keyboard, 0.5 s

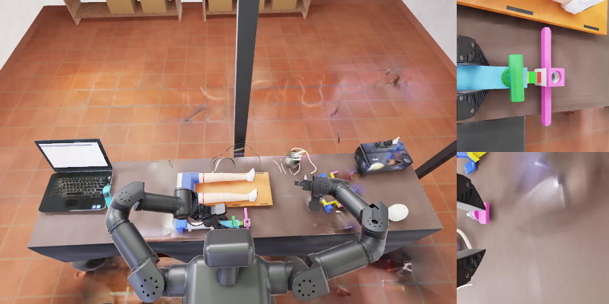R 424 1284 601, 3 87 49, -99 -3 11, 54. L -15 1316 376, 50 86 2, 5 -1 -100, 30. Camera 1339, 0 84 54, 100 0 0

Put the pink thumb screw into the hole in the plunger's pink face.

R> d18 f2 w2 i1 l1 L> x11
